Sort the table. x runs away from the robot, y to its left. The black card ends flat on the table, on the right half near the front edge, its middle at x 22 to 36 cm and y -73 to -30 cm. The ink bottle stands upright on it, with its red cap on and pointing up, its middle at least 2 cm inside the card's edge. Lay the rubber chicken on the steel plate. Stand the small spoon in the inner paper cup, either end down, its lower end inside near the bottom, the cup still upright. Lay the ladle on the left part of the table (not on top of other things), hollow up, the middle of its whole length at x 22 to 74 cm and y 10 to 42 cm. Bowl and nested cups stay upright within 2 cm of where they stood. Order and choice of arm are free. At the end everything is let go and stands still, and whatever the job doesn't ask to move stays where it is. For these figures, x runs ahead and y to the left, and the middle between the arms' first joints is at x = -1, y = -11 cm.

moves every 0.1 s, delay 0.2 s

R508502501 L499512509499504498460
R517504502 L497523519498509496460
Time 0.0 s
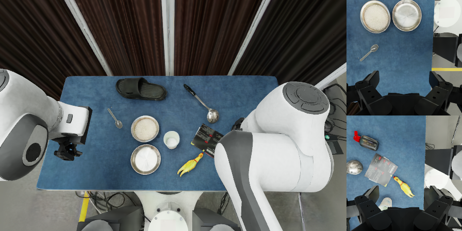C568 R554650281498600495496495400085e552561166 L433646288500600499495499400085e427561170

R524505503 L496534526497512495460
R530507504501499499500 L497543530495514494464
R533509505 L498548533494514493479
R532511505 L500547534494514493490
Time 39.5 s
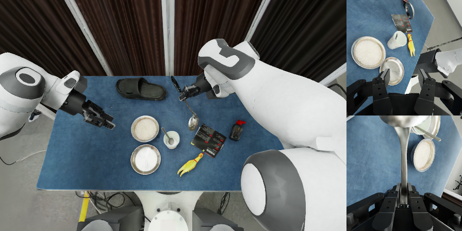C568 R513683344434574487432434467010e557571251 L451658307570567475538436433050e423555220

R484479478494507518490 L516499528485483481500
R484479478494507518490 L514499529486483481500
R484479477493507518490 L514500529486482481500
R485479476493507518490 L514500529486482481500
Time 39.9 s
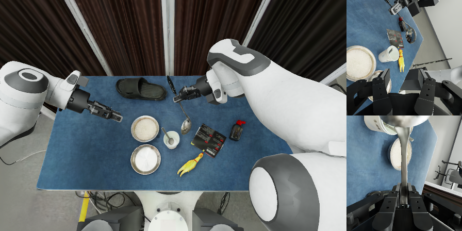C568 R506676338419558487446419476010e559570249 L457657312584551479535421450050e424557228

R485479477493507518490 L514500529486482481500
R485479477493507518490 L514500528486483481500
R485479476493507518490 L513500527486482481500
R484479476493507518490 L514500526486482481500
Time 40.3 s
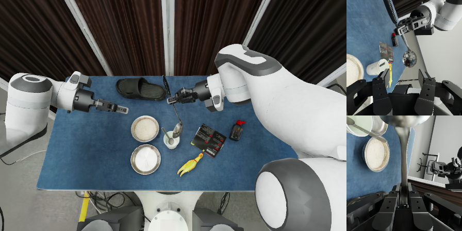C568 R500669333409539489463409485010e560568247 L462656318594533489528410468050e425559235

R484479476493507518490 L514501525486482481500
R484480476493507518490 L514501524486482481500
R485480476492507518490 L514501524486481481500
R485480476492507518490 L513501524487481481500
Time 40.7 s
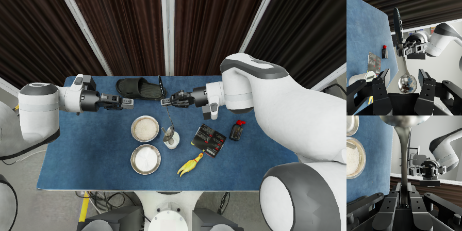C568 R494662328402519493482402492010e561567245 L468656324599517501517403485050e426561240

R491487481494505512490 L520501521491486486500
R496494487496503506490 L526502517495491491500
R501498492498501502490 L530502516498495495500
R503498496 L529503516499496497500
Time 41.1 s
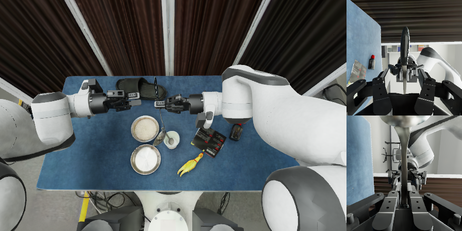C568 R488656323400501498499400499010e561566244 L474655329599503514504400499050e427563243

R503499497 L526504515499496499500
R503500497 L517505514499496499500
R502500496 L513505514500496500500
R501501496 L510505514500496500500
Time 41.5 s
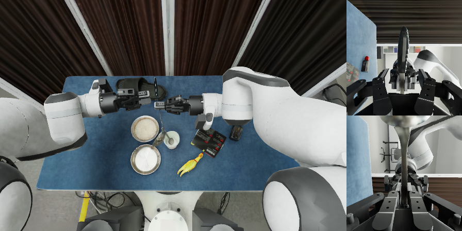C568 R489656322400500499500400499010e561566244 L483655330599501515501400500050e429563243

R500501497 L510505515500496500500
R500501498 L510504515500496499500
L511504515500497499500
L510504515500497500500
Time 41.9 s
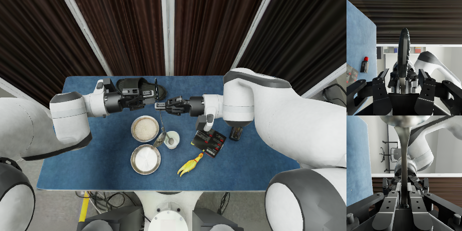C568 R489656321400499499501400500010e562566243 L486655331599501515501400500050e430563243

L510505515500497500500
L508505515500496500500
L506505515500496500500
L503505514500496500500
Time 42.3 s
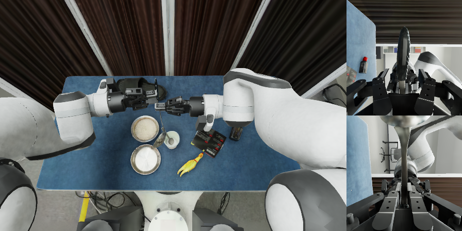C568 R489656321400499499501400500010e562566243 L489655331599501515501400500050e431563243

L501505514500497499500
L500504514500497499500
L500504514500497499500
L501505512
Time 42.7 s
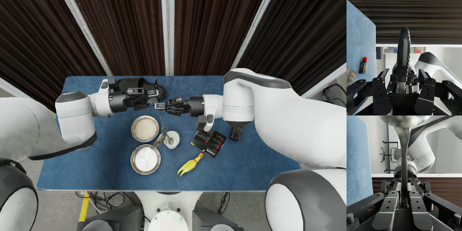C568 R489656321400499499501400500010e562566243 L490655331599501516501400501050e432563243

L501506509
L501505505
L500503502
hold
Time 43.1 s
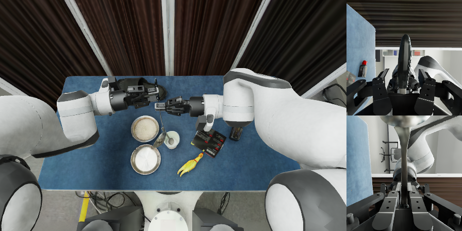C568 R489656321400500499500400500010e562566243 L490656334598500518500400501050e432564244

L499498499
L499497499
L499497499
L499497498
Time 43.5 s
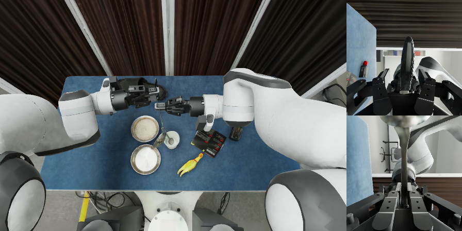C568 R489656321400500499500400500010e562566243 L491657335598500518500400501050e432564246

L499497498
L499498498
L500498498
L500497498
L500497498
L500498498
L500498498
L499499498
L499500497
L499500497
L500501497
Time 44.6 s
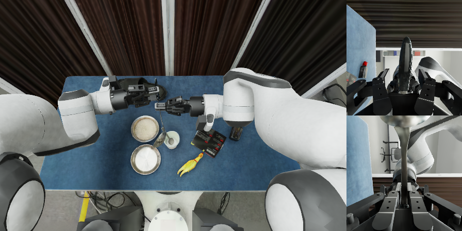C568 R489656321400500499500400500010e562566243 L491656335598500518500400501050e432564245

L500500497500500500460
L500500498500500500460
L500500498501500500460
L500500499501500500468
L500501499500500500481
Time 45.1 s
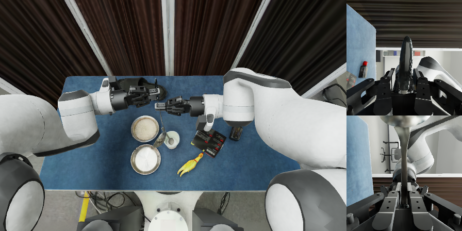C568 R489656321400500499500400500010e562566243 L490656335598500518500400501026e432564245

L500501499499500500481
L500501499499500500481
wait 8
R500499501501500500540
R500499501501501500540
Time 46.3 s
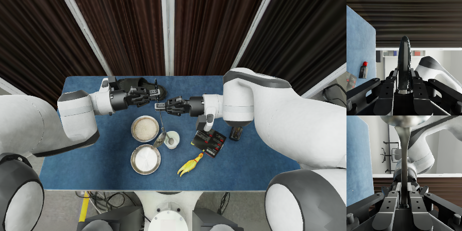C568 R489656321400500499500400501010e562566243 L490656335598500518500400500019e432564245

R500499501501501500540
R500500500500501500530
R500501499499500500517 L501496504
L501495505
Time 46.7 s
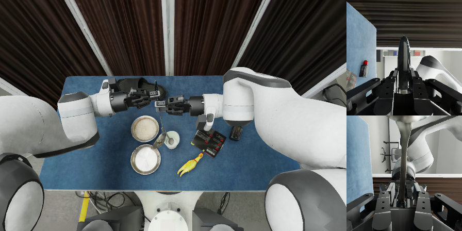C568 R489656322400500499500400500040e562566243 L490657333598500518500400501019e432564245

L501495505
L500496505
L500498505
L500500504
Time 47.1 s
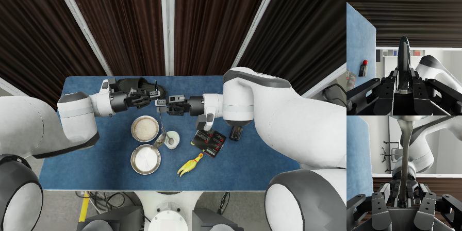C568 R489656322400500499500400500050e562566243 L490656333598500518500400501019e432564245

L500502503
L500503502
L500504501
R515500499 L488506499500500502490
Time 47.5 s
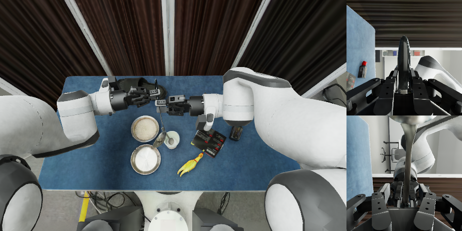C568 R489656321400500499500400500050e562566243 L490655334598500518500400500018e432564244

R530500500 L476507496500501504490
R544499499 L464509493500502505490
R538498498 L467507492500502505490
R534497495504495496500 L464513491501504511490
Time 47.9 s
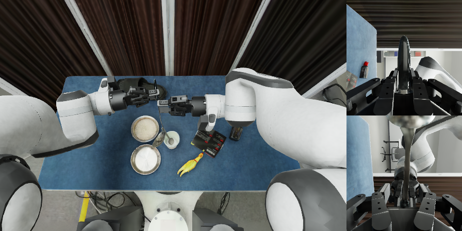C568 R492657322400500500500400500050e562566243 L488656334598502519502400500018e432564244

R528497491508491492500 L466518488501506516490
R522497489513486488500 L464523487502508522490
R520494490516484485500 L462524488502508524490
R519493490518483484500 L460524488502508525490
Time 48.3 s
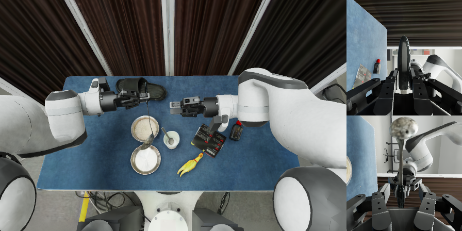C568 R502658320400504496496400498050e565566242 L479662333598513516513401500018e430563244

R519493489519483484500 L460524487502507525490
R518495488519483483500 L460525487502508526490
R518497488519483483500 L461525486501508526490
R518499488519483482500 L462526486501508526490
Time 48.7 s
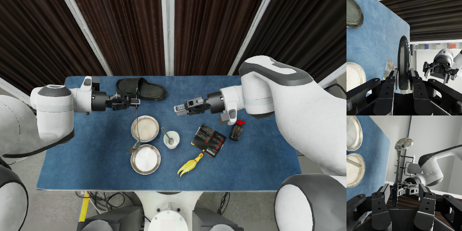C568 R507657317404520483483403482050e564564239 L467671331592538510538408496018e428562241

R518500489520483482500 L463526486501508525490
R518500490520483482500 L463527486501508525490
R518500490520483482500 L463527485501508526490
R518500490520484482500 L463528484500508526490
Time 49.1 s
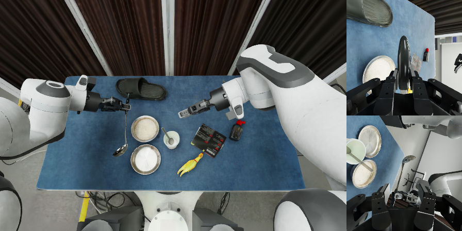C568 R512657313412538472474411463050e561561235 L455679330579560506561421491018e428561239

R519500491520484481500 L463527482500508526490
R519500490520484481500 L463527480500508525490
R519500489520483481500 L462528479500508525490
R519501488520483482500 L462528478500508525490
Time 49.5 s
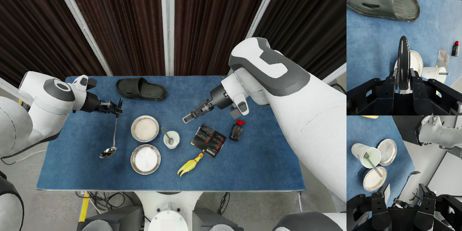C568 R517657310424556466468423445050e558559229 L444688329561579502579440486018e429561239

R519501487520483482500 L462528478500508525490
R519502486520483482500 L462529478500508526490
R520502485520483481500 L462530479500509526490
R520501485520483481500 L462531480500509526490
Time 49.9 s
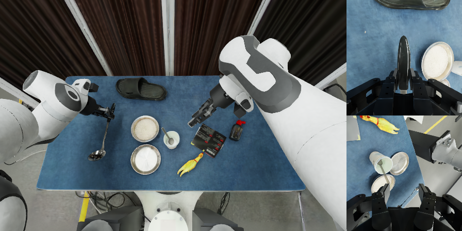C568 R521657307440573466467439428050e554556222 L433696327538592500591463480018e430561239

R520501485520483481500 L461533481500509526490
R519500486519483482500 L467536483499507522490
R518500488517485484500 L473537484498506517490
R516500490515487486500 L479535486498505512490
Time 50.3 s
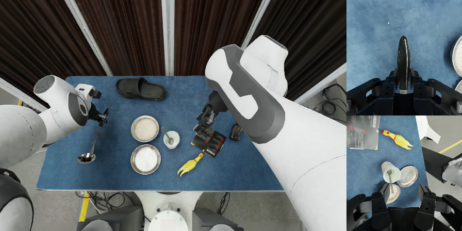C568 R526657304458586471471457415050e550554213 L423703324514599501595487473018e432561240

R513501493511491489500 L484527489498504509490
R512501494510492491500 L488523490498503506490
R511501496509492491500 L491520491498503504490
R511501497509493492500 L494518492498503503490
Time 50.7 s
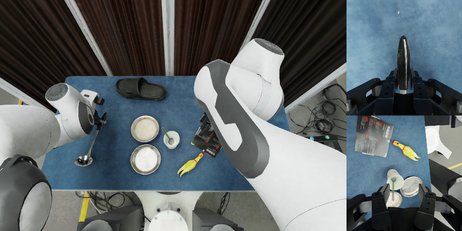C568 R529657301470593477476470408050e547553204 L418711322503600502596497471018e435564245

R510500497508493492500 L495518493498502502490
R509500497508494492500 L496518493498502501490
R509500497507494492500 L496518494
R508499497507494493500 L495518495
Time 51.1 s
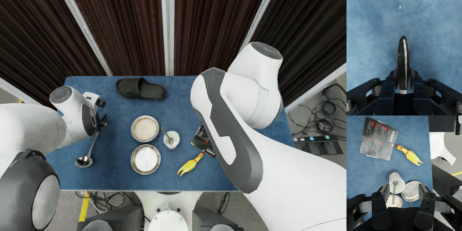C568 R530657301475595481479475405050e546553201 L417714322501600501595500470018e437566247

R508499497507494493500 L495517495
R507499498506495494500 L494514496
R507499499505496495500 L494511497
R506499500504496495500 L494508498
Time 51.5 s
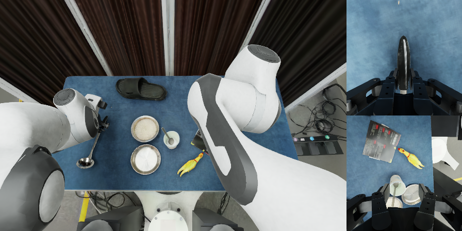C568 R531657300479596483481479404050e545554198 L417718321500600501596500471018e437567249

R506500500504497496500 L495507498499503500490
R505500501504497496500 L495506498499503500490
R504500500503498497500 L496506498
R503499499502498497500 L497505499
